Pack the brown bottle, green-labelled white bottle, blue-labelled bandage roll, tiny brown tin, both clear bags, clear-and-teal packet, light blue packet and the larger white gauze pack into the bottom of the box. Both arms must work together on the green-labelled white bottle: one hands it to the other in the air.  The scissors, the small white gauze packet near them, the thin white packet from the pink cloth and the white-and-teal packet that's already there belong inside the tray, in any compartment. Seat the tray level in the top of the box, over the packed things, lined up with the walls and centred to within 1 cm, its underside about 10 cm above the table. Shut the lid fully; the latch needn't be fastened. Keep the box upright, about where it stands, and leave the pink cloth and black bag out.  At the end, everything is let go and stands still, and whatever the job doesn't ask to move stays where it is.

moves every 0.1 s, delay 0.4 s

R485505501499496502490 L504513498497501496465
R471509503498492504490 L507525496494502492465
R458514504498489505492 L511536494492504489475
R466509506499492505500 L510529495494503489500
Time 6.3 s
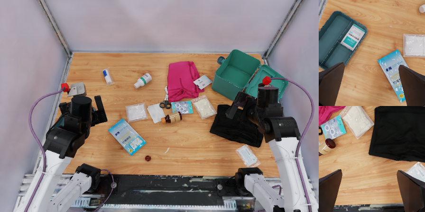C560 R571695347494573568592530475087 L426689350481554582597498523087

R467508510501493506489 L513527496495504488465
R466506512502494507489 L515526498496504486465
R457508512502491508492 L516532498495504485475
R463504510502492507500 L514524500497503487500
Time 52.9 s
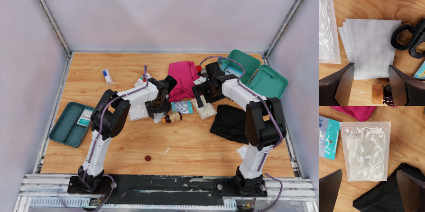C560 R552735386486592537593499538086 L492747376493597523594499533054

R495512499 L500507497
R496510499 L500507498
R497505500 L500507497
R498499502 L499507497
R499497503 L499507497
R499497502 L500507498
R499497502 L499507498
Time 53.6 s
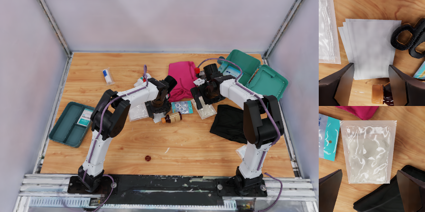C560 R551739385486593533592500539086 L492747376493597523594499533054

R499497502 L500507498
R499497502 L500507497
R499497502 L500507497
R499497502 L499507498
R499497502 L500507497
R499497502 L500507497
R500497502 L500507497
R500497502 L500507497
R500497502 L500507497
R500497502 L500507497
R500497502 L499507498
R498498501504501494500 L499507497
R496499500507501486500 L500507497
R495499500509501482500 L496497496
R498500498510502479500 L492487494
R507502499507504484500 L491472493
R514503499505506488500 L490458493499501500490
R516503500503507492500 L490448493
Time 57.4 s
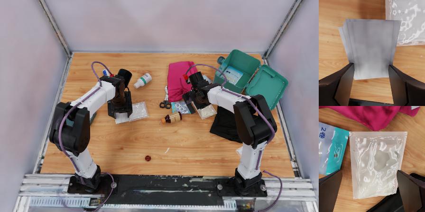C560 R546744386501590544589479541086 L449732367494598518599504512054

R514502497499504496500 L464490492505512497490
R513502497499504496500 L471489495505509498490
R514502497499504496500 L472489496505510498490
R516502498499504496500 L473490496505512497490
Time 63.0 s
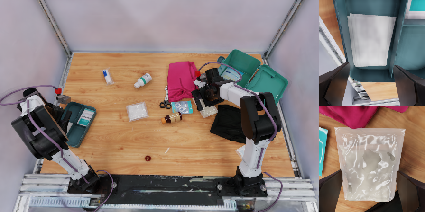C560 R552747388483592536592501540081 L378739354506598518595499469070

R503506496 L500496499
R503506496 L500496499
R503506496 L500496499
R503506496 L501497499
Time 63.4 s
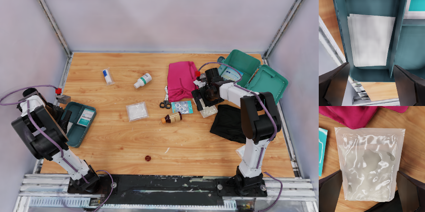C560 R552747388483592536592501540081 L378739355507598518595499469070

R503506496 L501496499
R503506496 L501497500
R503506496 L500498500
R503506496
R503506496
R503506496
R503506496
R503506496
R503506496
R503506496
R503506496
R503506496
R503506496
R503506496
R505485494498503499490 L504482498501499500500
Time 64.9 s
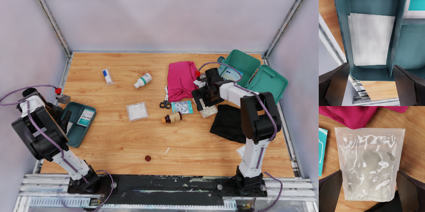C560 R552747388483592536592501540081 L378738355506598519595500469070

R507465492498506499490 L508464497503498500500
R513449487499511500490 L518453495509495499500
R518435485501515500490 L526448496515492498500
R526430479504520501490 L533451497519490496500
R531432476505524501490 L539460493520489494500
R535442472505527501490 L542468491518489491500
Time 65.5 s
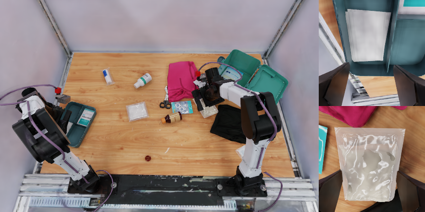C560 R553746387484593533592502539081 L379734353506598520595500470070

R538452469503529501490 L542470492518488490500
R538460474502529501490 L541468494519488491500
R537466480501529501490 L541467495519488491500
R534469495502527502490 L541467496519488491500
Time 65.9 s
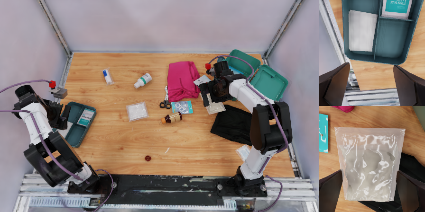C560 R559729383488592538597502525081 L387717351502591541597507478070

R531465509504526502490 L540466497519489490500
R526461525508524502490 L528480500512491491500
R522464534508521501490 L515492502506494492500
R518475532506518501490 L504502505500496493500
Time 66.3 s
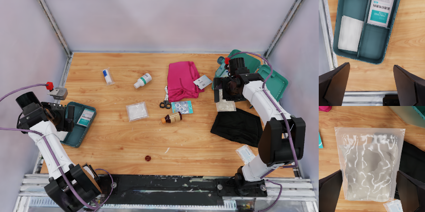C560 R570718378497590543600503500081 L398705347499580560599507491070

R517480532504517501490 L499508506498498494500
R517478532505517501490 L499507506498499496500
R517474536506517501490 L499505506499499497500
R518472537507517500490 L498504506
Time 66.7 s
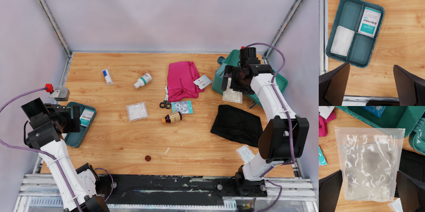C560 R577708387504587549598507481081 L407696345498569572600504499070

R518473536507517501490 L498503506
R518474535506518501490 L498503506
R518482532503518501490 L498503506
R516488528501517500490 L497503506
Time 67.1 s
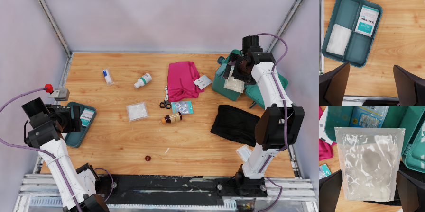C560 R581704399509585552595509469081 L408697345499570571600501500070

R514495519499515500490 L497503506
R511504507496512500490 L497503506
R508506499494510500490 L497503506
R507505496495508499490 L497503506
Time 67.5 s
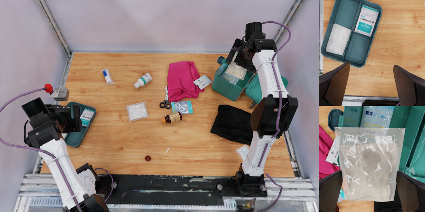C560 R586698415515582556589513456081 L408697345499570571600501500070

R506503496496507499490 L498503506
R506502495496506499490 L498501505
R506500497497506499490 L498499505
R506499498498506499490 L498498504
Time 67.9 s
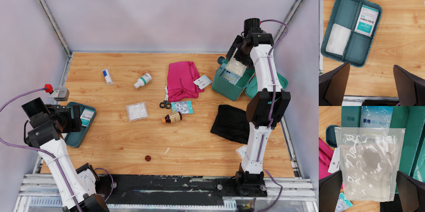C560 R587702419517585551586512450081 L408697345500571571600500500070

R506500497498506498490 L498498504
R505499496498506498490 L498498504
R505495497499505498490 L498497504
R505492497500505498490 L498497504
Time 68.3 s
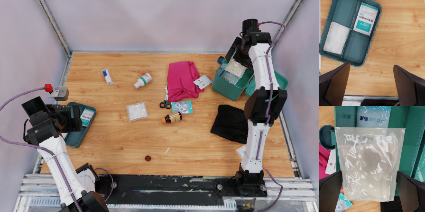C560 R588706419518587546585510448081 L408698345501572569600499501070

R505490496501504498490 L499497504
R505490496501504498490 L499498503
R505490496502504498490 L499498503
R504490496502504498490 L499498503
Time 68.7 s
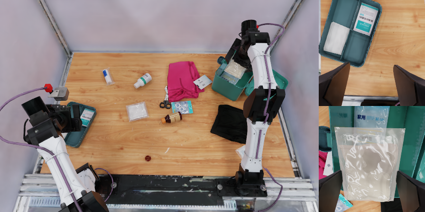C560 R588708419518589543584509446081 L407698345500572570600499501070

R505490496502504498490 L499498503
R505490496502504498490 L499498503
R505490496501504498490 L499498503
R505490496501504498490 L499498503
R505490496502504498490 L499498503
R505489497502504498490 L499498503
R505490497502504498490 L499498503
R505490497502504498490 L499498503
R505490497502504498490 L499498502
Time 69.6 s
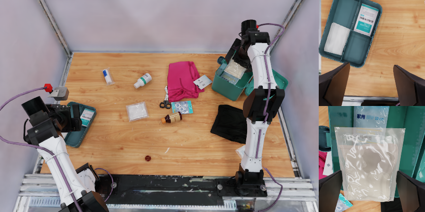C560 R588708419518589542584509446081 L407698346500572570600499501070

R505490497502504498490 L499499502
R505490497502504498490
R504490497502504498490
R503490497502503498490
R502491497
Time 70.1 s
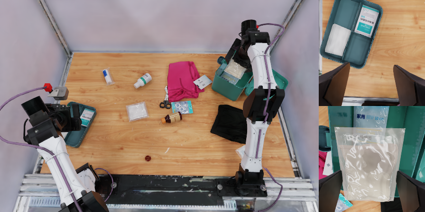C560 R588708419518589542584508446081 L407698346500571571600500501070

R501491497
R500491497
R500491497
R500491497
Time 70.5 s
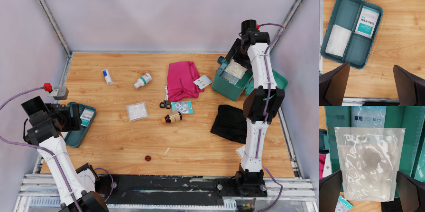C560 R589708419521588542582508444081 L407698346500571571600500501070

R499491497
R499490498
R500490498
R499490498
R499490498
R499490498
R499490498
R499490498
R499490498
R499490498
R499490498
R498499498502501500490
R497508499501503501490
R497519500500504501490
R497524506501504501490
R498531507500503500490
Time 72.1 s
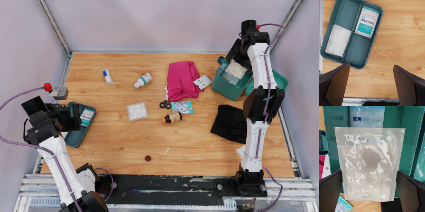C560 R589708419521588542582507443081 L407698346500571571600500501070

R498534508499501500490
R498536509499501500490
R498540509499500500490
R498535507
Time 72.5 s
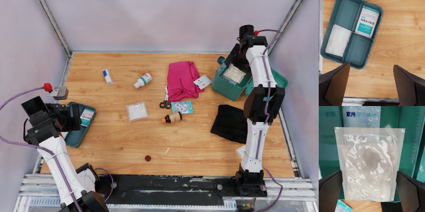C560 R589716417522590537580505440081 L407698346500571571600500501070

R499539506
R498538507498500500490
R498538506
R498536505
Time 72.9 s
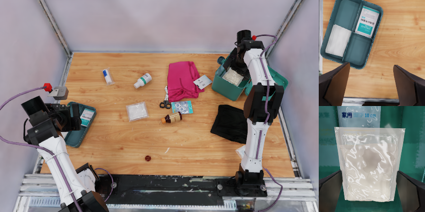C560 R589723417522591536579505439081 L407698346500571571600500501070

R498535503497499500490
R498532503
R498530503
R498527502
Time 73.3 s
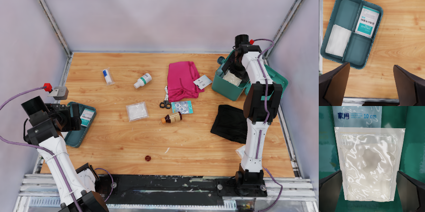C560 R589729418522591535579504439081 L407698346500571571600500501070

R498526501497499500490
R498526501497499500490
R498528500497499500490
R497529499496499500490
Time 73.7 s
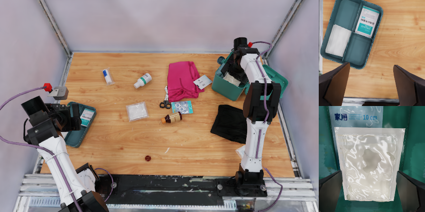C560 R589734418522591535579504438081 L407698346500571571600500501070

R497526499496499500490
R497523499497499500490
R498520499497499500490
R498518500
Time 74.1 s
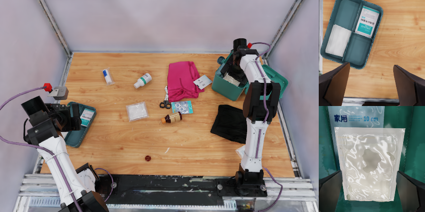C560 R589735419522591535579504438081 L407698346500571571600500501070

R498517500497499500514
R498517500497499500506
R498516500497499500506
R498516500
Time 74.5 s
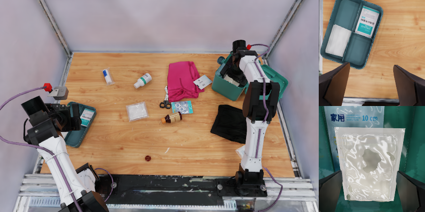C560 R589737419522591534579504438081 L407698346500571571600500501070

R497516500
R497516500
R498516500
R498516500
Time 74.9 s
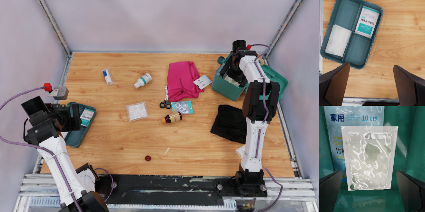C560 R589738419522591534579504438086 L407698346500571571600500501070

R498516500
R497516500
R497516500
R498515500
R498509501
R498501502
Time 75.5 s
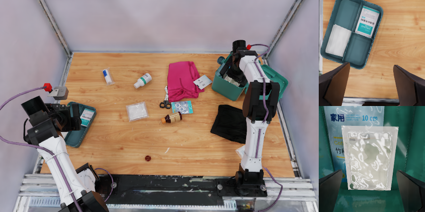C560 R589738419522591534579504438086 L407698346500571571600500501070

R498496503
R498496503
R498497503
R498496503
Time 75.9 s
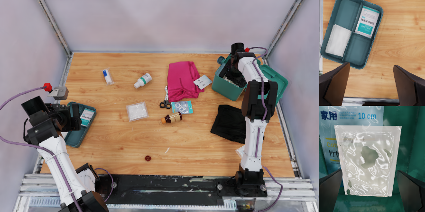C560 R589743418522592531579502438086 L407698346500571571600500501070

R498496503
R498496503
R498497502
R498496503
R498496502
R498496502
R498497502
R498497502
R498497502
R498497502
R498497502
R498497502
R499497502
R499497501
R499497501
R499497501
R500482501503500500500 L509506508499505499482
R500467501505500500500 L519513517498510498482
R500452500508500500500 L526519525497514496487
R500452500508500500500 L519515520498509497500
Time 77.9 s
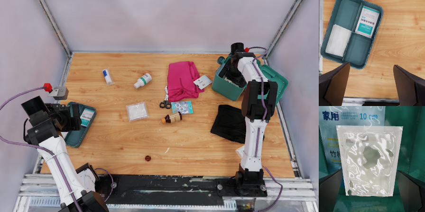C560 R589742418522592531579502439086 L407698346500571571600500501070

R499439500510500499500 L517513522499508497483
R499433499510499499500 L518512525500509498483
R499432497509499499500 L524513529500512497487
R497433496509498498500 L528517532500515496481
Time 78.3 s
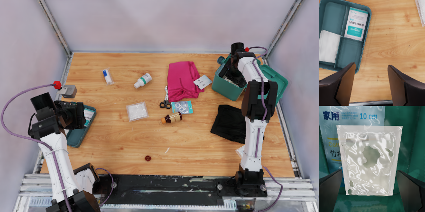C560 R589741418522592532579503439086 L413703351510573567599496489052

R494435493509497498500 L528519532499514496482
R493440491508496498500 L529517531500515495487
R490445490508494497500 L532513532501516494481
R488449489508492496500 L533512534502516493482
